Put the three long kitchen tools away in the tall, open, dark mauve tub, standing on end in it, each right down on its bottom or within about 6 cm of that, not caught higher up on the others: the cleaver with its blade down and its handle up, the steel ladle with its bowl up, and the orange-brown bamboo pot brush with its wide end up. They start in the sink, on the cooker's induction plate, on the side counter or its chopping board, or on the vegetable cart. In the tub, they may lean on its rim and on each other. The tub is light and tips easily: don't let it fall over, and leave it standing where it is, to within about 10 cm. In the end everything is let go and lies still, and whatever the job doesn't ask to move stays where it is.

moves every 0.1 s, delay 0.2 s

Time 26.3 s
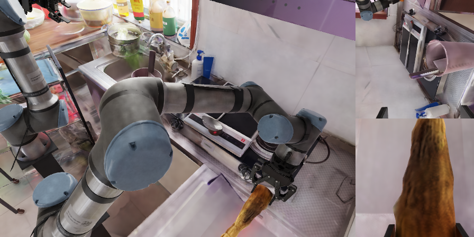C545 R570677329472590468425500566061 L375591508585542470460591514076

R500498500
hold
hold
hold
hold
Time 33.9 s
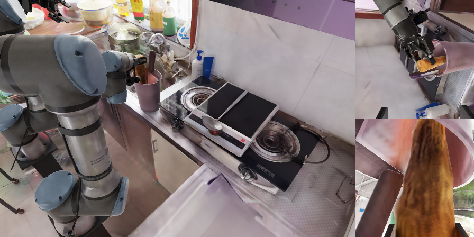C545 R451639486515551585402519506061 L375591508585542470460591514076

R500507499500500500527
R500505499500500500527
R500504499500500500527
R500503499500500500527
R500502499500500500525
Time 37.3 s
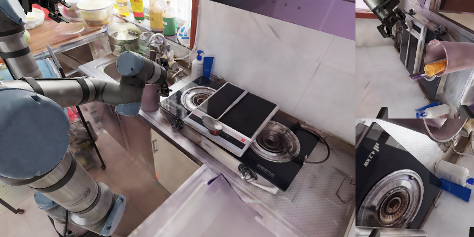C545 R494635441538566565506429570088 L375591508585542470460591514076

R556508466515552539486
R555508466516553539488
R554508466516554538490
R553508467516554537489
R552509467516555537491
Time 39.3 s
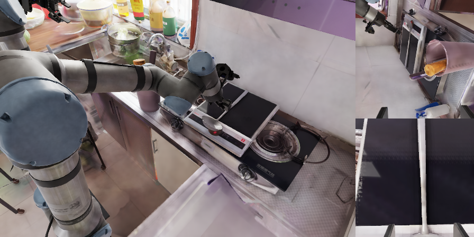C545 R542649415533587537575500434062 L375591508585542470460591514076

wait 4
R502504501
R503508503
R508518506
R512528510
R515537513
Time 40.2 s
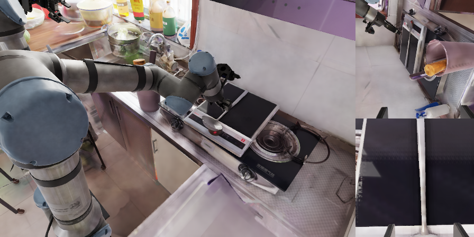C545 R543649415533587537575500434062 L375591508585542470460591514076

R518543515
R517542515
R516539515
R513532513
R510526511
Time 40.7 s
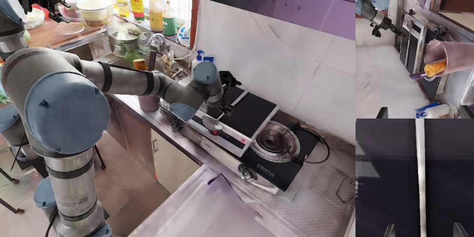C545 R547661419533587537575500434062 L375591508585542470460591514076

R507518508
R505513506
R503508504
R502504502
R501502501
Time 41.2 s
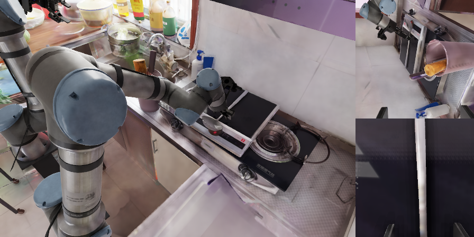C545 R550667422533587537575500434062 L375591508585542470460591514076

hold
hold
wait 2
R499501501500501500490
R499503501500501500490
R499503501500501500460
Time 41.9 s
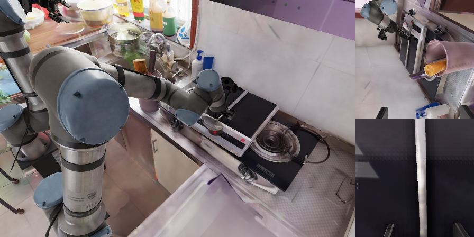C545 R550668422533587537575500434062 L375591508585542470460591514076

R499503500500500500460
R499503500500500500460
R499502499500500500460
R499502499500500500460
R499501499500500500474
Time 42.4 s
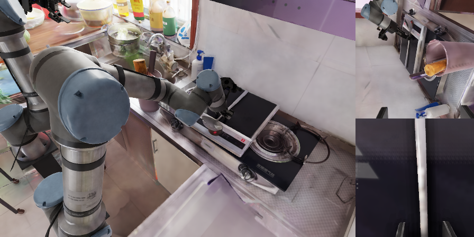C545 R550668422533587537575500433034 L375591508585542470460591514076

R499501499500500500483
R499501500500500500487
R499500500500500500492
R499500500500500500492
R499500500500500500492
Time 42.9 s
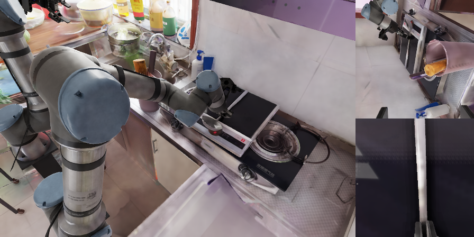C545 R550668422533586538575500433008 L375591508585542470460591514076

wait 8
R500499500
R500497500
R500490500
R500483500
R500465500
R501449501
R501441501
R501437501
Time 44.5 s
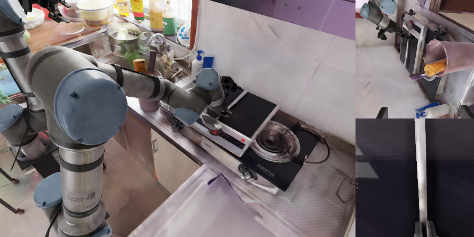C545 R550664422533587537575500433008 L375591508585542470460591514076

R501446501
R500455501
R500469500
R500480500
R500488501
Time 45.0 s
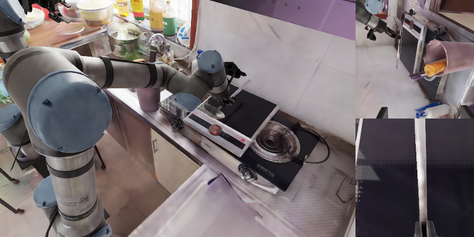C545 R550650422533587537575500433008 L375591508585542470460591514076

R501492501
R501494501
R501496501
R501497501
hold
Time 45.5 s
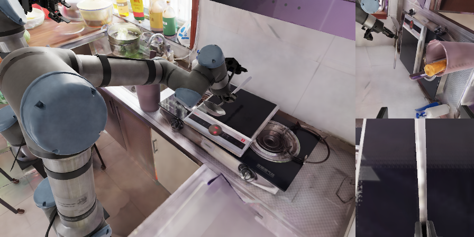C545 R550647422533587537575500433008 L375591508585542470460591514076

hold
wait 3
R496499501502502502492
R492496503504504503492
R481489509510511508492
R470482514515516511492
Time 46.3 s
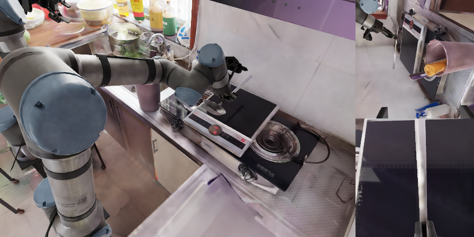C545 R550646422533586538574501433008 L375591508585542470460591514076

R457472520522524518492
R446465526527529523492
R437459529531533529492
R432455531533535533492
R429452532534535536492
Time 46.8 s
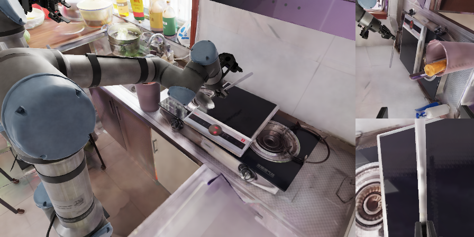C545 R540639427530583547559523422008 L375591508585542470460591514076

R428451532534535539492
R427449531533534541492
R427449531533532542492
R428447530532531544492
R428447530531529545492
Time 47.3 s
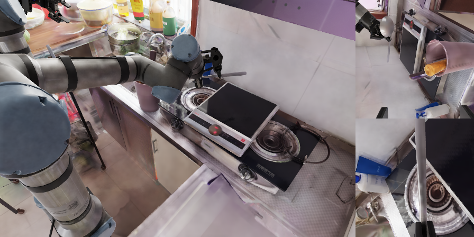C545 R520625437521573565513564424008 L375591508585542470460591514076

R428446529530527547492
R429446529529526548492
R429445528528524549492
R430445527528522550492
R430447526527521552492
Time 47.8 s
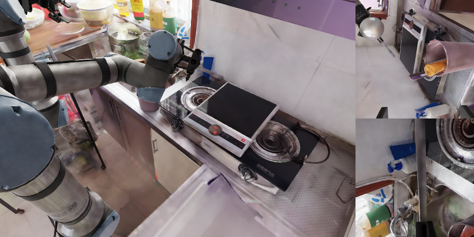C545 R496607447513555583453577456008 L375591508585542470460591514076

R430448526526519553492
R431453525524517555492
R432458524522515556492
R439468521518512553492
R445476518515510549492
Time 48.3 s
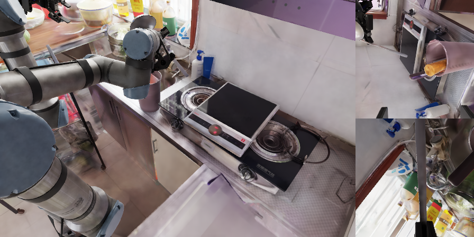C545 R477593454507537592415551486008 L375591508585542470460591514076

R458485514511507539492
R468492510507505530492
R480496506504503520492
R488499504502502512492
R494500502501501506492
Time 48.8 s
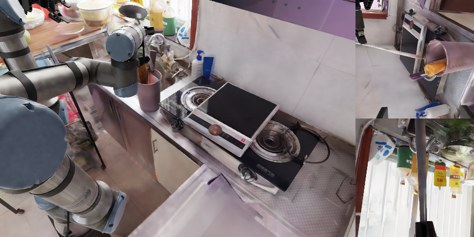C545 R462586460502525597400508500008 L375591508585542470460591514076

R497500501501501503492
hold
hold
hold
hold
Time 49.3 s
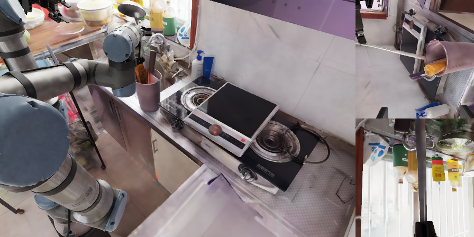C545 R460585460501524597400500501008 L375591508585542470460591514076

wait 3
R500505499
R501510499
R503524496501497499492
R505537493502495498492
R506555492502495498492
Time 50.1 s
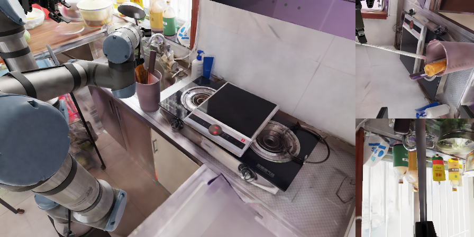C545 R460586460501523597400500501008 L375591508585542470460591514076

R506568492502495498492
R504578494501497499492
R503584496
R501587497
R500589498
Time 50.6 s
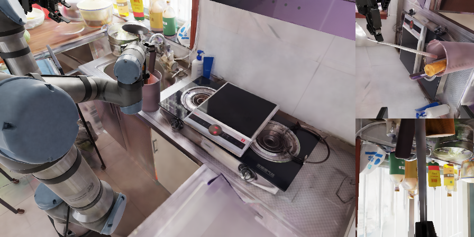C545 R461602458497522598400502497008 L375591508585542470460591514076

R500583498
R500577499
R500566499
R500556499
R500543499
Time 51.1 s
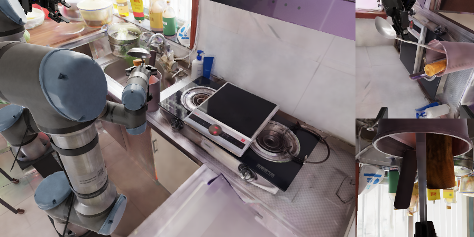C545 R461627458497521598400502496008 L375591508585542470460591514076

R500534499
R500523499
R500515500
R500509500500500500530
R500507500500500500530
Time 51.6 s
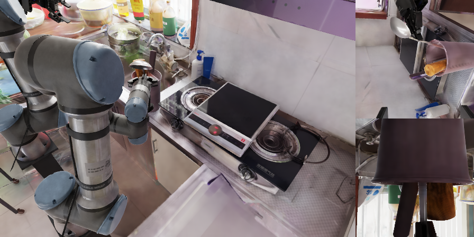C545 R461640458497521598400502496008 L375591508585542470460591514076

R500505500500500500530
R501504500500500500530
R501503500500500500521
R501502500500500500507
hold
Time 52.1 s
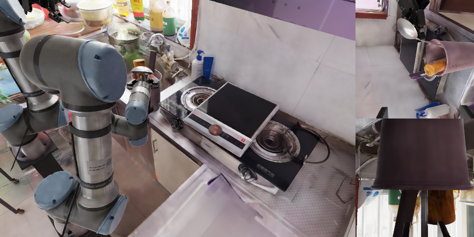C545 R461642458497521598400502496034 L375591508585542470460591514076

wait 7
R500499498
R500499495
R500497485
R500494475
R501489454
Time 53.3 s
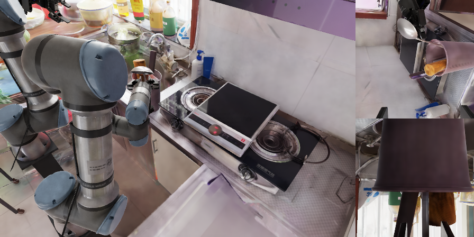C545 R462642457497521598400502496038 L375591508585542470460591514076

R501486437
R502484428
R501484424
R501486436
R500489448
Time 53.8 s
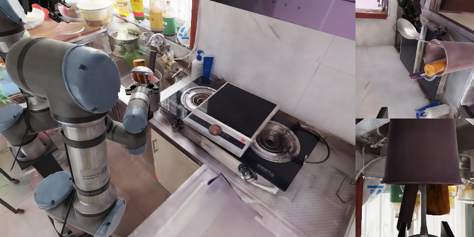C545 R462639444497521598400502496038 L375591508585542470460591514076

R500493466
R499496479
R499498489
R499499494
R500500497
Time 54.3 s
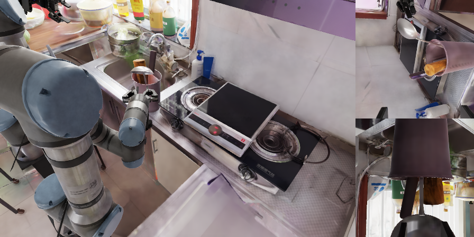C545 R463636430497521598400502496038 L375591508585542470460591514076

hold
hold
hold
hold
hold
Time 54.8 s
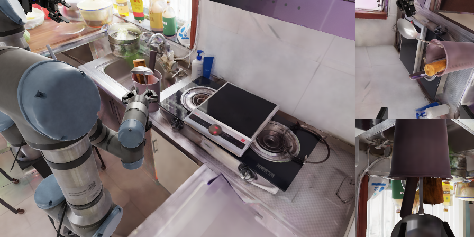C545 R463636429497521598400502496038 L375591508585542470460591514076

hold
hold
hold
hold
hold
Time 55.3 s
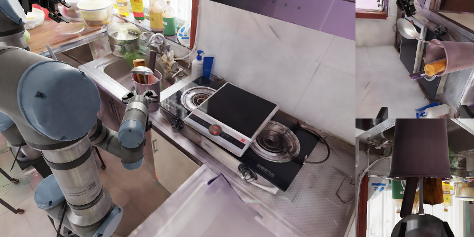C545 R463636428497521598400502496038 L375591508585542470460591514076

hold
hold
hold
hold
hold
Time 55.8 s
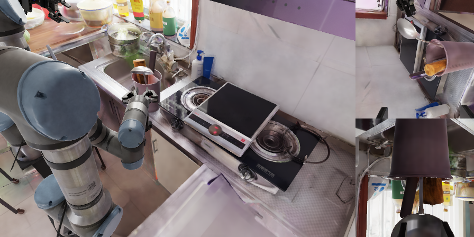C545 R463636428497521598400502496038 L375591508585542470460591514076

done
